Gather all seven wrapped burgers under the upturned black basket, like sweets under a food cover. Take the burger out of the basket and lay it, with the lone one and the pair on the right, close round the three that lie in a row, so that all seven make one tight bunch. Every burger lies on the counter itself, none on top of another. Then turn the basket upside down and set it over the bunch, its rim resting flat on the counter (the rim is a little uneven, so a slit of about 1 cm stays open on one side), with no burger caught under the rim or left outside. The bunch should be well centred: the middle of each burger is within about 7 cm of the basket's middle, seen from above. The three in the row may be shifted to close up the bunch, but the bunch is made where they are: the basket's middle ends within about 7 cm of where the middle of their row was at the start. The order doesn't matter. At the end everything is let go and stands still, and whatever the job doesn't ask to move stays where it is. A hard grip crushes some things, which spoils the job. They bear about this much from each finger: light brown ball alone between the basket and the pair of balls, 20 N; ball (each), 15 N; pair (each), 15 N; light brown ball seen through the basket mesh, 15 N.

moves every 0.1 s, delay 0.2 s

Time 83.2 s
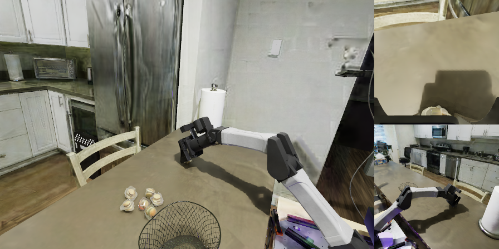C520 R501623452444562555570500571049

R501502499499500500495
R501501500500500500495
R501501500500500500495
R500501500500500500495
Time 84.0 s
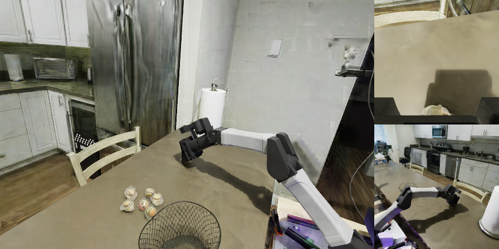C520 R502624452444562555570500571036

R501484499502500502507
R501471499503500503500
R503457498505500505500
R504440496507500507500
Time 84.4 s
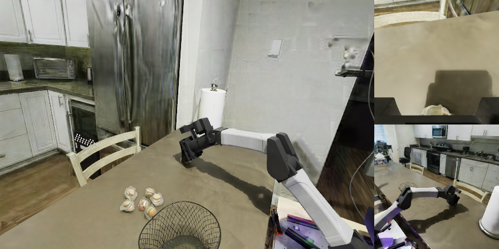C520 R501624452444562555570500571035

R504422495509500509500
R502424498509500509500
R496423484509498509500
R491428470508497509500
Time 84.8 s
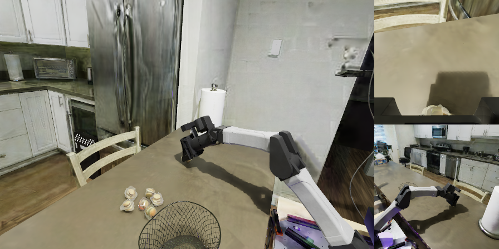C520 R502617451443559557570499571035

R486442457506495507500
R481453452504495506500
R480460454504496505500
R488467471503498505500
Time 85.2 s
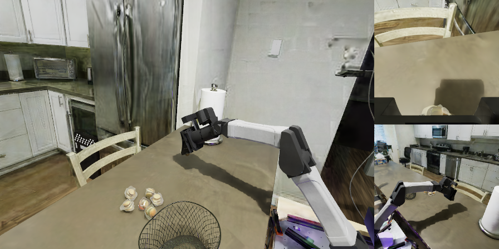C520 R498607440438556555566499575035

R493469474503499504500
R493468473503500505500
R492465466503499505500
R491461471503499506500
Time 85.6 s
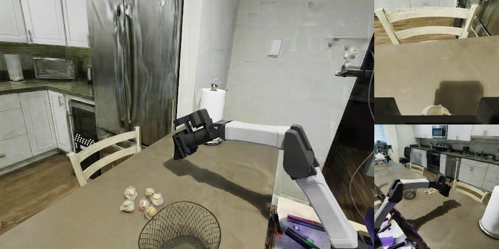C520 R493608429437558551562499578035

R487459468503498507500
R488460467503498507500
R489463465502498506500
R493465473502499505500
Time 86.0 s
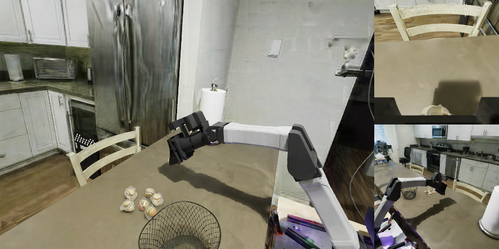C520 R488607419435558548559499581035

R491466470502499505500
R492467468501499505500
R491467463501499504500
R495468470501499504500
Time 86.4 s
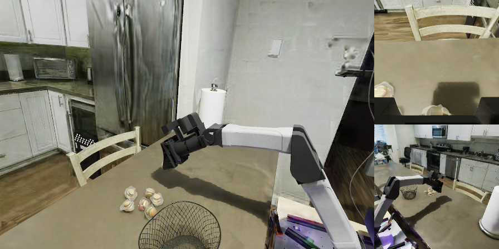C520 R482606408432558545555500584035

R495468468501499504500
R496468467500499503500
R495468463500499503500
R498468470500499503500
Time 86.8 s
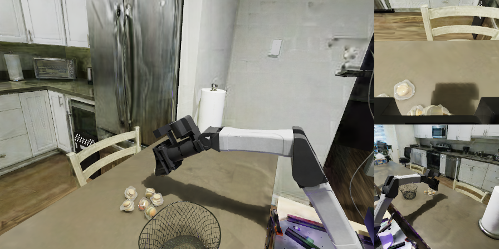C520 R477606397430558542551500586035

R496467468500499503500
R495466468499499503500
R492465465499499503500
R494469472499499503500
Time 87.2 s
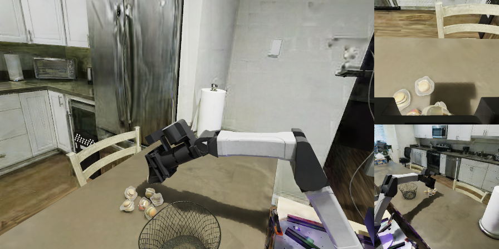C520 R473605385429559538548501588035

R494479470499498501500
R494491468498499498500
R492495465498499497500
R490510467498498495500
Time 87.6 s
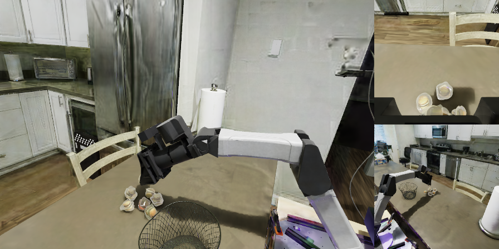C520 R469599375425556535544502590035

R492527471497498491500
R498530483497500490500
R502536496497502489500
R505537503498503489500
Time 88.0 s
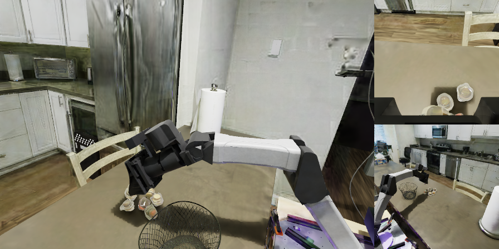C520 R463601364424558531539503592035

R504533505499503491500
R502530505499503492500
R503519505499502494500
R503514504499502495500
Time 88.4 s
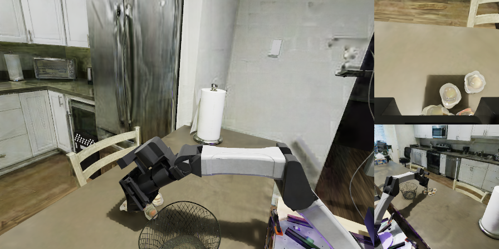C520 R463615363431566530540501592035

R503510504499502496500
R502504504499502498500
R502505504499502498500
R502506505499502497500
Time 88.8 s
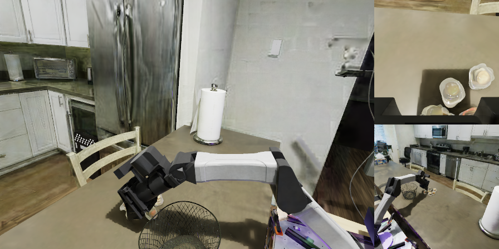C520 R463622363434569529540499592035

R502506505499502497500
R502506505499502497500
R504503504500502497500
R505502504500502497500
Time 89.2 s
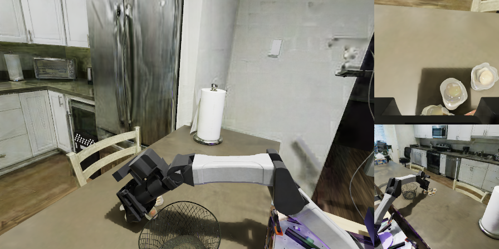C520 R463624363435570529540499592035

R505502504499502497514
R505501504499502497500
R505501504499502497500
R506500504499502497495
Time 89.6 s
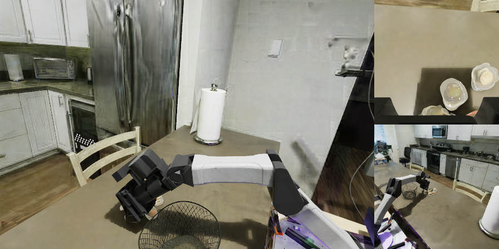C520 R462624363435570529540499592051

R505498504
R505496504
R503492504
R503489504
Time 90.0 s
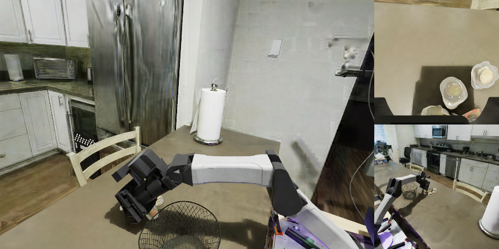C520 R463624363436571529541499591045

R502490503
R502493503
R503498503
R503499504
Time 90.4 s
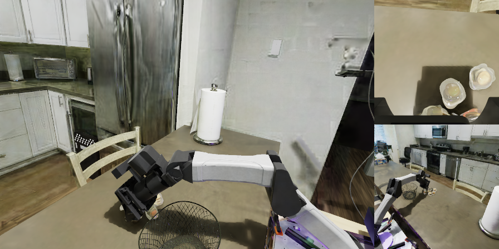C520 R463622363436571529541499591045

R503500504
R502499504
R501499503
R500498502
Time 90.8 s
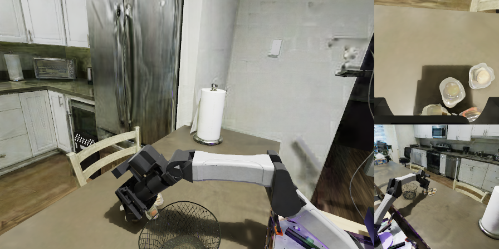C520 R464622363437572529541499591045

R500499502
hold
hold
hold
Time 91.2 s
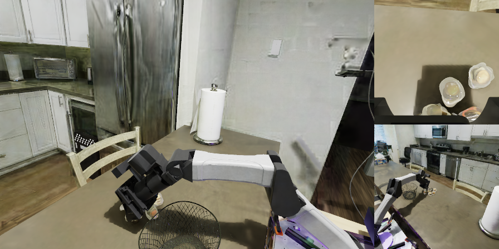C520 R464622363437572529541499591045

R501494501501500501507
R501488501501500503507
R502478500501500505507
R502467500501500507500
R501448500502500511507
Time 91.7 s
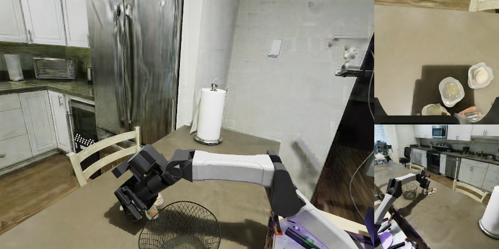C520 R464622363438572529541499591052

R499428501502500515505
R500420513503496518506
R500420525504492519500
R500437537504487516500
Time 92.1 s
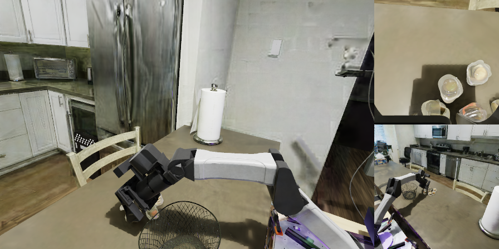C520 R465617363436571530542499591060

R497455542504484514500
R496470536504482511500
R494478523504481509500
R490482511504481508500
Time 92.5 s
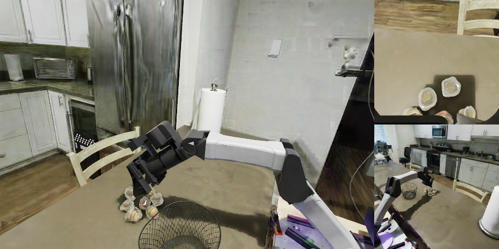C520 R468607379429565528537501593062

R487486503503483508500
R487493500502485506500
R490501500502487503500
R491502502502489503500
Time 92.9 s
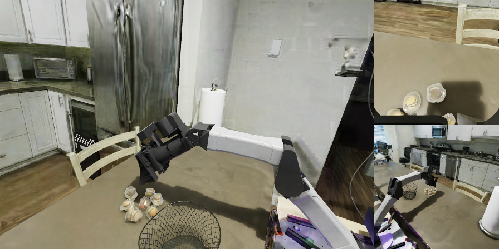C520 R468604384424562522529501596062

R495503502501492502500
R497502500501493501500
R496503498501493501500
R496505496501493500500
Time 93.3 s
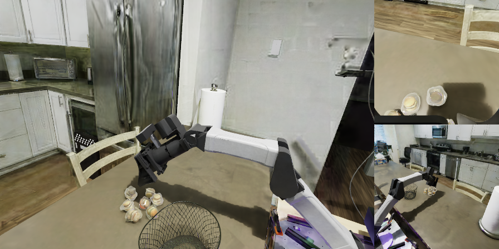C520 R467606386423561518523502597062

R497505496500494500500
R498502496500495500500
R499499496500495500500
R498497496501495501500
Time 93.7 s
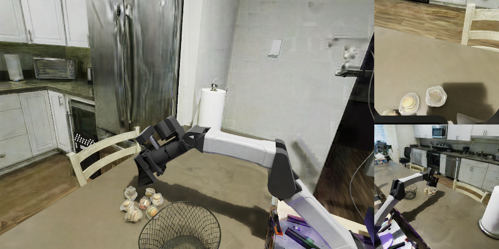C520 R466608386423562516522501598062

R498497496501495501500
R499498496501495501500
R499498496501496501500
R499499497500497501500
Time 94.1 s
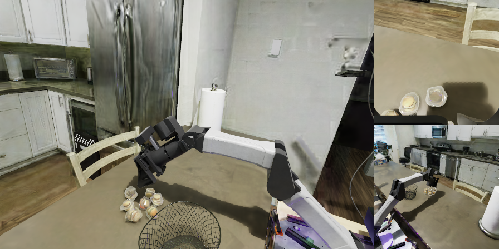C520 R466608386423562516521501598062

hold
hold
hold
hold
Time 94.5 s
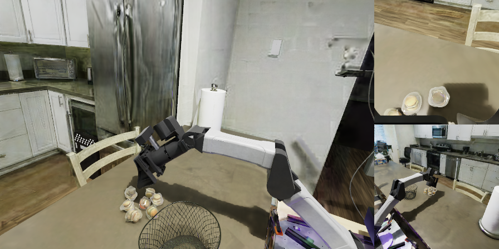C520 R466608385422561513517501598062

hold
R500497501
R499495502
R499494502
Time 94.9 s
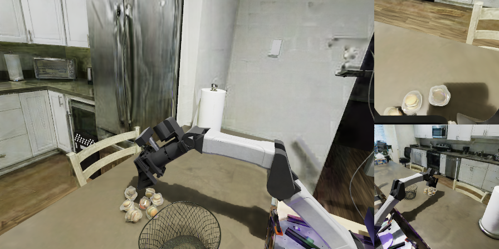C520 R466609384423563512517502598062

R498493502
R498493501
R498493501
R498494500
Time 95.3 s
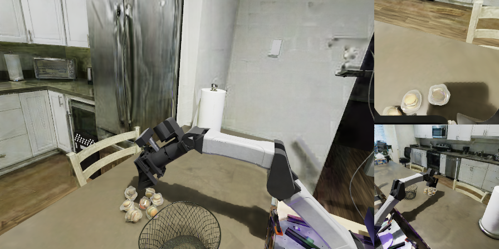C520 R466609385423563513517502598062

R493502501
R487510502501500503500
R481519503502500504500
R477528503502500504500
R481533501
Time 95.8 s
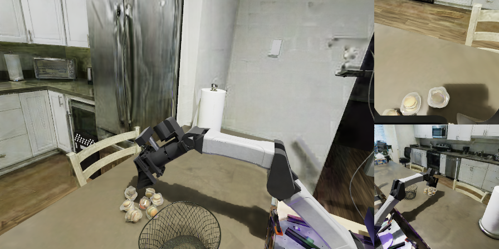C520 R464607386420559514517501598062

R484541501
R487541500499501497500
R487536500
R490525499
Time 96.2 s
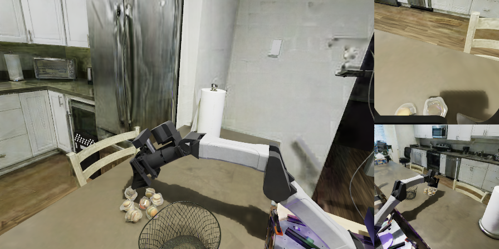C520 R460613387419557514517500598062

R489518499500501501500
R489514498
R488516498
R491519497
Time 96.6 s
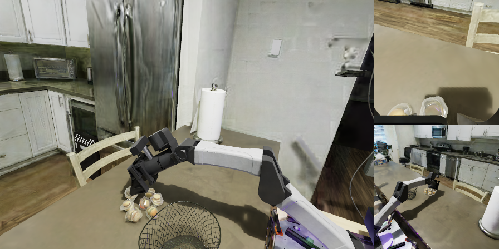C520 R458617388418556514517500598062

R492523497
R492524496499501498500
R492521496
R493519496
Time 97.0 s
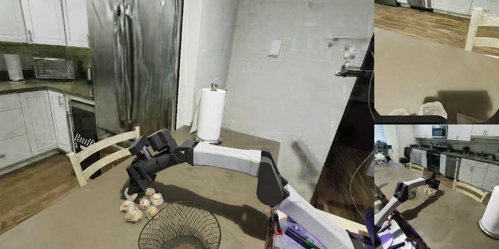C520 R457618389418555515517500598062

R494516495500501499495
R495515495500501499495
R495516495499501499495
R497518494499501498495
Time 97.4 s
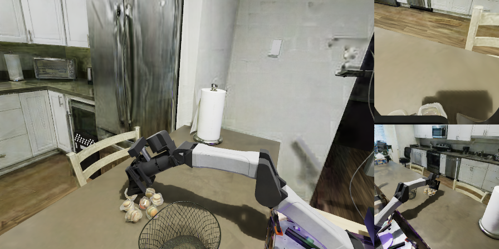C520 R455619389417554515517500598053

R498519494499500497495
R499519494498500496500
R500516495498500496500
R501508498
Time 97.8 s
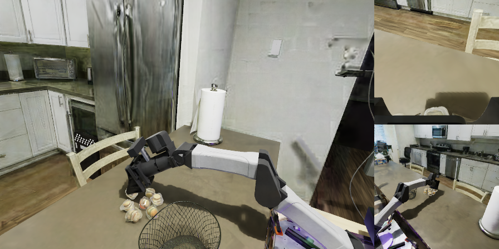C520 R454621388417554514517500599053

R502496500
R503496500
R503496500
R503497500500501499495
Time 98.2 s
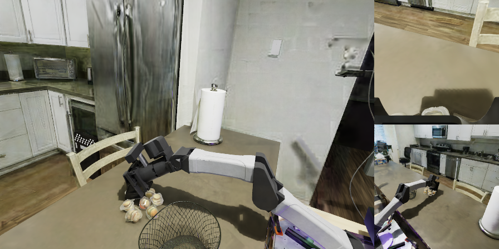C520 R454624388418555514517500599051

R503500500500500499495
R502501500500500500495
R502501500500500500495
R502501500500500500495
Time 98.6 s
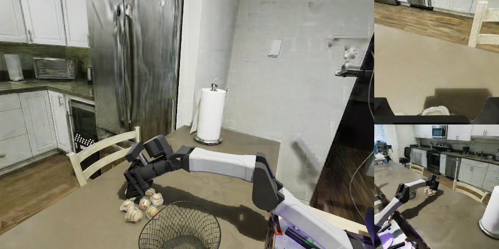C520 R454623388418555514517500598045

R501498500500500501495
R501498500500500500495
R502498500500500500495
R502498500500500499507
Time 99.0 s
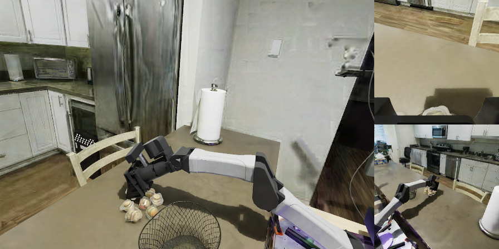C520 R454624388418555514518500598039

R502498500
R502498500
R502498500
R502498500
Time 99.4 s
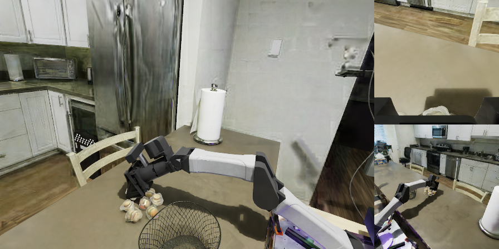C520 R454624388418555515518500598039

R502498500
hold
hold
hold
R498499501
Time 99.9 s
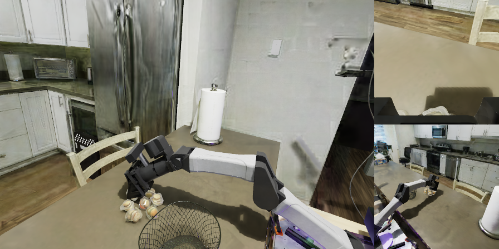C520 R455624387419557514518501598038

R498499501
R499498500
R500497499
R503497497500500500500
R506496495
R507497494500500499500
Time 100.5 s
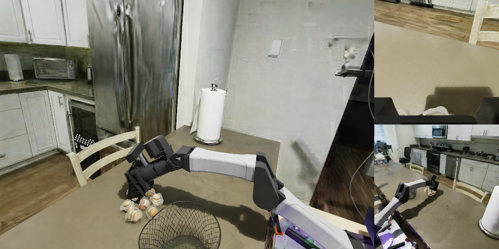C520 R455624387419557514518501598038

R507498493
R504499494
R503499494501500500500
R500499494
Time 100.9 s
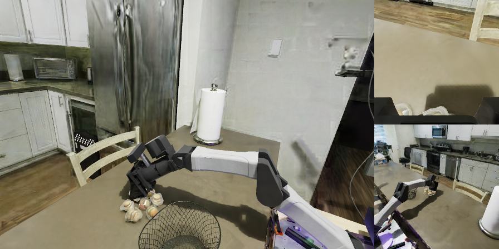C520 R458624386420559514518501598038

R499500495
R499499495501499501514
R499499495
R499498495
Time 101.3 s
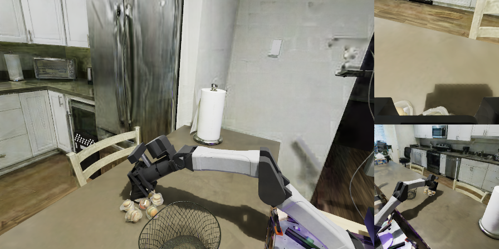C520 R459624386421559515518500598043

R499496496501499501495
R499495496
R499493496
R499489496
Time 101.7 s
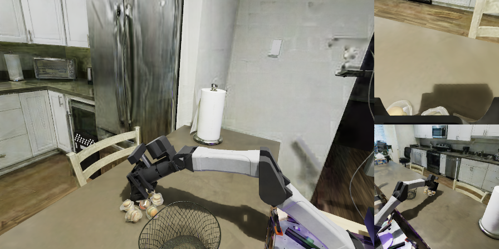C520 R459624386421559515519500598049

R499484496
R499485496
R498485497
R497487498
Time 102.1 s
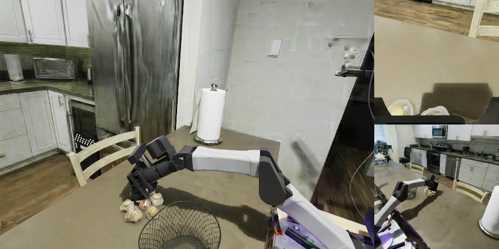C520 R459624386422560515519500598048

R497488499
R496487499501499503500
R495487499501499504500
R495487500501500503500
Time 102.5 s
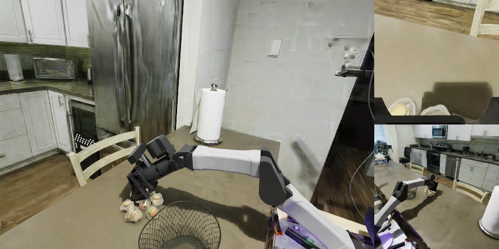C520 R460624385422561515518500598048

R496488500501500503500
R496490500501500503500
R499498500
hold
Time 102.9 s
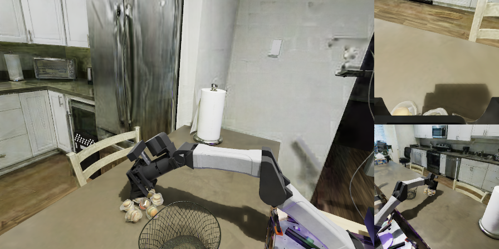C520 R459621385421559515518500598048

hold
hold
R500493501500500502506
R500485501501500503506
R500470501502500506508
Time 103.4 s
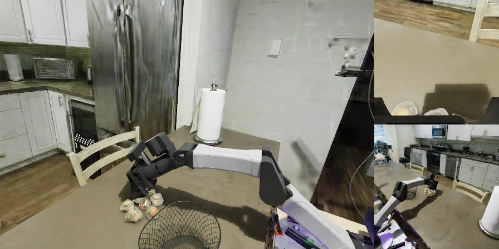C520 R459622385421560515518500598050

R501457501503500508500
R503445499504499510507
R504438498505499510500
R512439488507495506500
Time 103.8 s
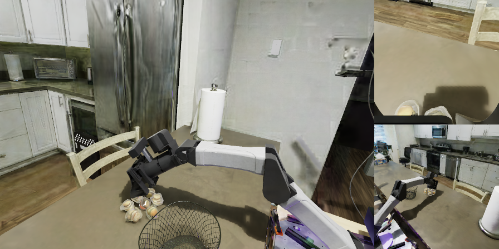C520 R460615384420558515518499598058

R521444479509492500500
R532455466512488493500
R542467457514486486500
R544483457514486482500
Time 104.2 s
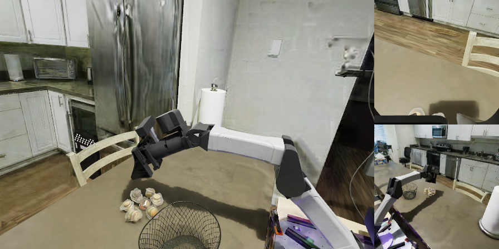C520 R462594381414549516515494599061

R545498463513487480500
R540510474511489480500
R541518478511490479495
R542521478512490479495
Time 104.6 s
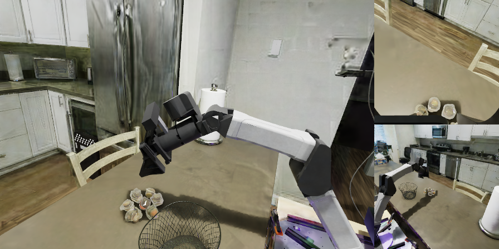C520 R472582366416554509499480598061

R538519479511491481500
R538514475512490482500
R538511475513489482500
R536511480511491483500
